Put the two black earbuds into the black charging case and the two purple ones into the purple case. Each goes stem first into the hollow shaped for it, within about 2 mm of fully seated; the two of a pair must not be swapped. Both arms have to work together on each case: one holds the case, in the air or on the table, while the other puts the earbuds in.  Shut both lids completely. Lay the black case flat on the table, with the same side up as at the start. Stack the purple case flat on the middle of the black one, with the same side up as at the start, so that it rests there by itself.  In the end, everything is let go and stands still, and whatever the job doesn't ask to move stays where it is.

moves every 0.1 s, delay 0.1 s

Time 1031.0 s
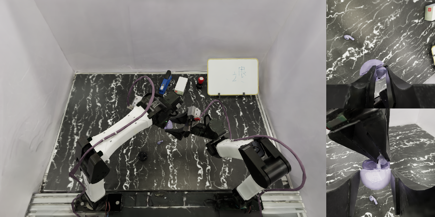C557 R504696352404488525525499597049 L499694357488586550546460579016

L507509498
L507509499
L507509499
L506508499
L506508499
L506508499
L506508499
L506508499
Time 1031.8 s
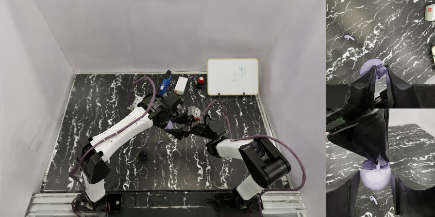C557 R504696352404488525525499597049 L499695356487585551546460579016

L505506499
R500497500 L505504499
R500496500 L504502499
R500496500 L503501499
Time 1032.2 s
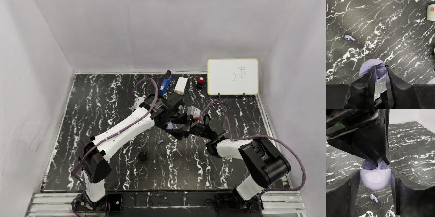C557 R504697352404490525525501597049 L500696356486585550547461579016

R500496500 L502501500
R500496500
R500496500
R500496500
R500496500
R500496500
R500497500
R500497500
R500497500
R500497500
R500498500
hold
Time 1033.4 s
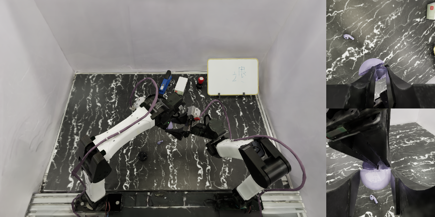C557 R504696352404489525525500597049 L501697357487586550547461579016

L498500499
L498500499
L497500501499499501514
L496499502499499501507
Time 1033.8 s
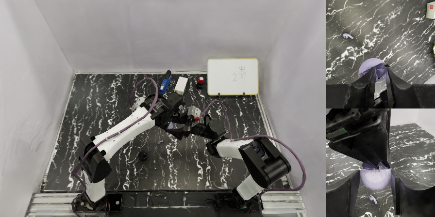C557 R504696352404488525525499597049 L501697357488586550546460579016

L496499502499499501508
L495499500
L493495501
L491492501
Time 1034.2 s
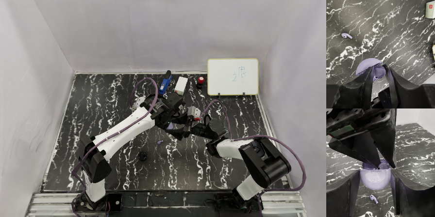C557 R504696351404489524524500597049 L501696357488586550546460579024

L487487502
L483482503
R515501502 L479481503504506504500
R530504502497501499490 L475481504508512507500
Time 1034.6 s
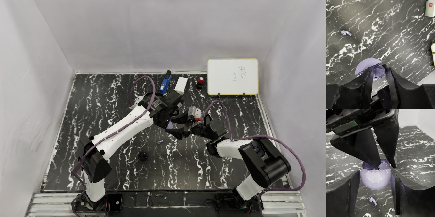C557 R504695351404487524525497597049 L502695357491587548545460580024

R529507502496501498490 L475483503509511508500
R523507499496501498490 L468484503512514511500
R512504496497500499490 L463488504514516514500
R504507492495498498490 L468491506517520513500
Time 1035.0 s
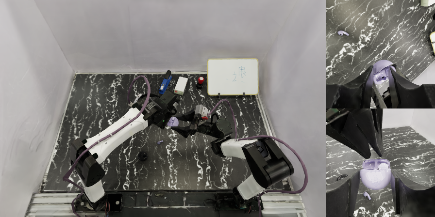C557 R511693354405485526527495596049 L500694356499585552555457572024

R502515493493498497490 L477483510521522509500
R502517494491498496490 L484481512523523507500
R502517495491499496490 L487482513524523506500
R502515497492499497490 L489486512524523506511
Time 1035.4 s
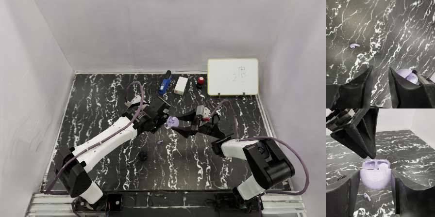C557 R511693353404484525526494596049 L495698354505580560572456553024

R502511499494500498490 L491488512523524505511
R501509501496500498490 L493489511523524504508
R500506501 L495488511523524504500
R500503501 L497490510524524503500
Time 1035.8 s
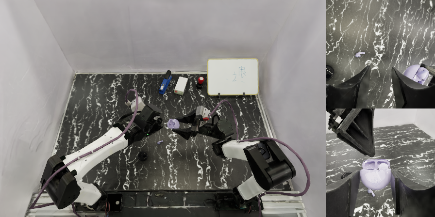C557 R512695352404488525525499597049 L492702354518572567584453528035

L499490509524525503500
L499492509524524503500
L500492509524524502500
L501492509524524502500
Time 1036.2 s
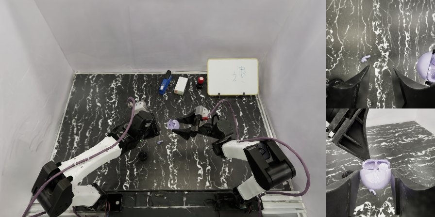C557 R512696352404489525525501597049 L491708352532565569589454501035

L501493509524525502500
L502493508525525501500
L503494508525525501500
L504494507525525501500
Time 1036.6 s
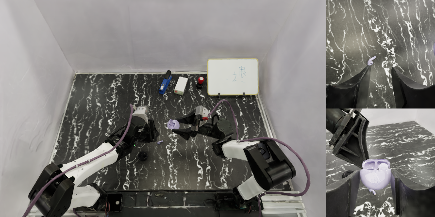C557 R512696352404489525525501597049 L491715351547558566587458474035

L505493507526525501500
L505494508526525501500
L505499507525526501500
L505502507524526502500
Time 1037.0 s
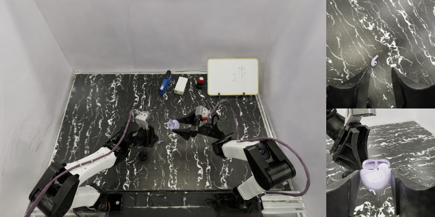C557 R512696352404489525525500597049 L491721349562550560578465448035

L505502506524526501500
L506500505525526501500
L505500505525526501500
L505499506525526501500
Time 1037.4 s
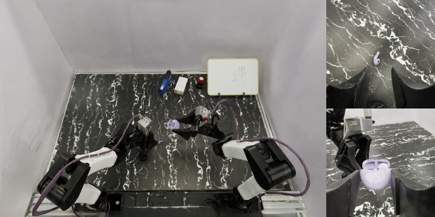C557 R512696352404489525525500597049 L491728347575545548563474427035

L505498507524524501500
L504495507521519501500
L503494507518515500500
L502494507516511500500
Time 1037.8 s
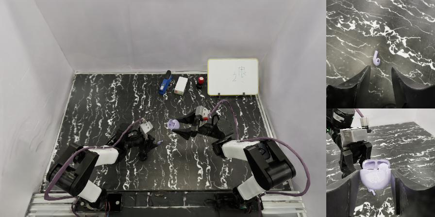C557 R512696352404489525525500597049 L492732346584540536545485412035

L501496508514509500500
L500498508512508500500
L499498508511507500500
L499498509511507500500
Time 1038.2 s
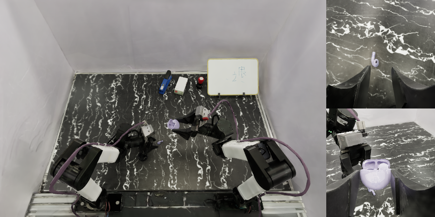C557 R512696352404488525525500597049 L493734346587538530536491407035

L499495510510504500500
L500492510509502500500
L500490512508500500500
L499489512507500499500
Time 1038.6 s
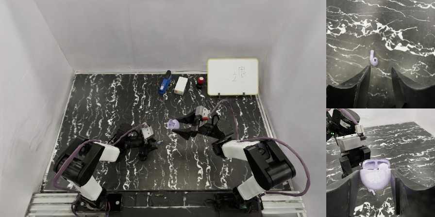C557 R512696352404488525525500597049 L493736345589538526531494405035

L499489512507499499500
L499489512506499499500
L500490511506499499500
L500491509505499500500
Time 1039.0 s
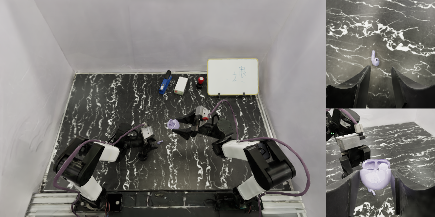C557 R512696352404488525525500597049 L493736346589537527531496405035

L501491508504499499500
L501492507503499499500
L500494505
L500496503
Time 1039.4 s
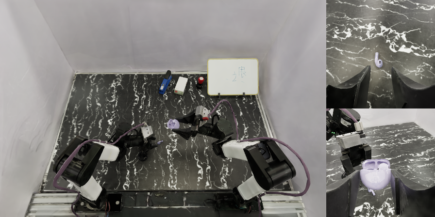C557 R512696352404488525525499597049 L493734347589536528531499405035

L500498502
hold
hold
hold
